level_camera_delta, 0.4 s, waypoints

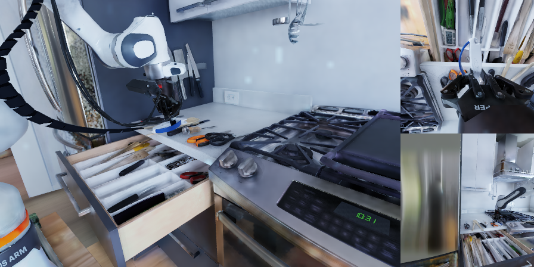R -124 224 776, 8 99 15, -69 -5 72, 27. Camera 318, -2 34 94, 100 6 0

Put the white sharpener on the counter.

R623510605502500500473
